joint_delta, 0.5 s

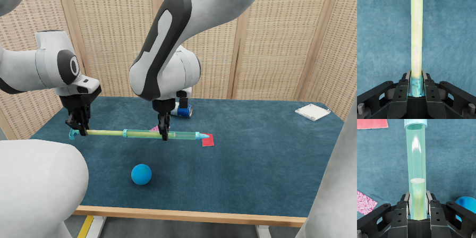R joints 39 10 -2 -135 0 144 84, 408 60 109, 0 -1 -100, -100 3 0, 23. L joints 5 -2 9 -151 -2 149 63, 416 352 114, 0 -3 -100, -100 3 -1, 16. Camera -156 -5 542, 84 3 -55, 3 -100 0

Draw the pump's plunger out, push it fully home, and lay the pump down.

R502509502502499510500477 L452492437474525515361484
